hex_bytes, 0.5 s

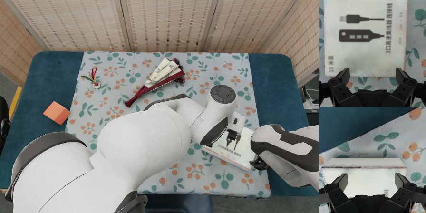R 380 796 139, -15 99 7, -44 -1 -90, 85. L 221 795 217, 16 98 -8, -43 0 -90, 85. Camera 864, -1 92 40, 100 1 0

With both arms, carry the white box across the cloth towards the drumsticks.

9647827B38008008000006A77767BC800800800000
